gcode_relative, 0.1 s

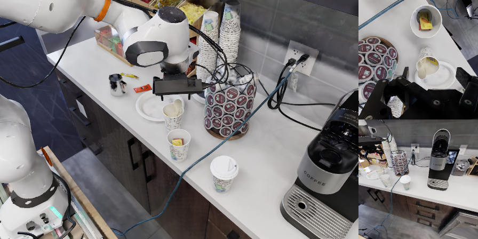R 496 -79 251, 17 17 -97, -78 63 -3, 88. Camera 13 -649 863, 48 55 -69, 75 -66 0

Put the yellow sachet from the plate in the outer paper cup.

G91 G1 X-0.4 Y0.0 Z0.0 A0.0 B0.0 C0.0 S88.0
